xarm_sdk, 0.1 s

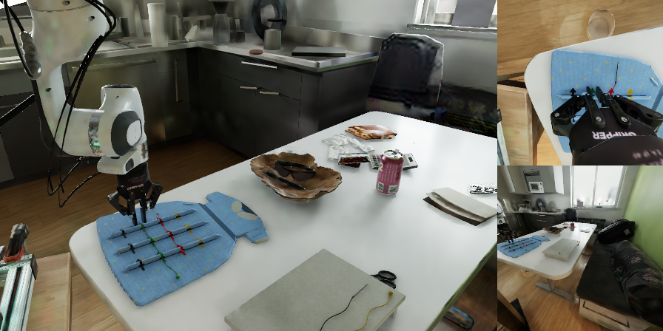R 306 352 22, 0 0 -100, 98 20 0, 20. Camera 277 -510 572, 32 84 -44, 93 -36 0
arm.set_servo_cartesian([305.7, 352.3, 22.5, -179.8, -0.2, 101.3])
arm.set_gripper_position(194)

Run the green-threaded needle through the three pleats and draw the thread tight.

arm.set_servo_cartesian([305.5, 351.0, 26.9, -180.0, -0.1, 101.3])
arm.set_gripper_position(191)
